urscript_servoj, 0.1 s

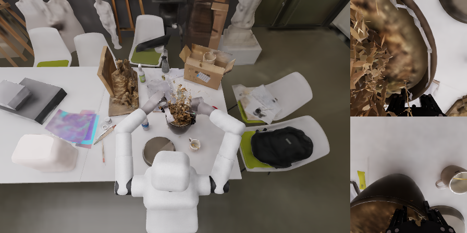R joints 118 20 -137 -73 -133 -21 -65, 499 -162 184, 2 3 -100, -98 -17 -2, 35. L joints -99 6 113 -46 -6 -31 -62, 594 25 183, 20 -13 -97, -33 92 -20, 27. Camera -113 -5 1343, 49 -2 -87, -2 -100 1
servoj([2.0515, 0.3531, -2.3994, -1.2800, -2.3300, -0.3604, -1.1282]) # right
rq_move(129) # right
servoj([-1.7248, 0.1053, 1.9656, -0.8077, -0.0996, -0.5349, -1.0892]) # left
rq_move(158) # left

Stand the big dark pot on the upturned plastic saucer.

servoj([2.0602, 0.3562, -2.3950, -1.2755, -2.3223, -0.3632, -1.1383]) # right
rq_move(255) # right
servoj([-1.7326, 0.1062, 1.9558, -0.7959, -0.1182, -0.5224, -1.0990]) # left
rq_move(255) # left
